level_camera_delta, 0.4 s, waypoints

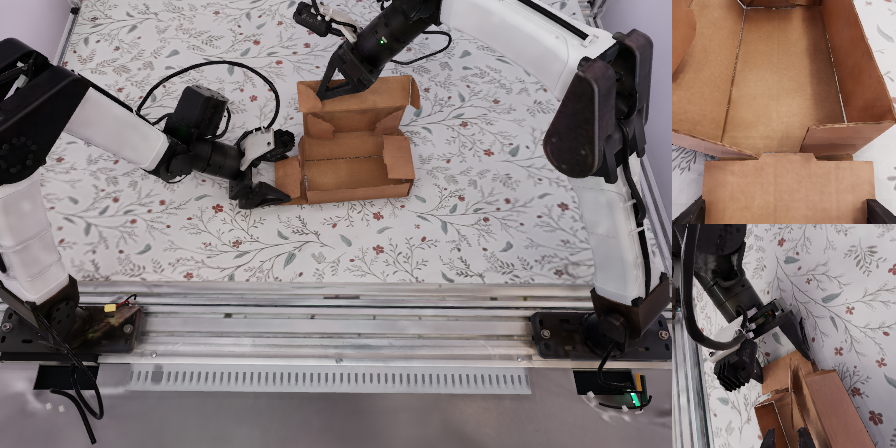R -6 574 513, -68 72 -15, 27 43 86, 13. L -80 730 452, 82 57 7, 8 0 -100, 81. Camera 750, 2 90 45, 100 -2 0

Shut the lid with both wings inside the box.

R494508500499500499501 L500500500500500500489
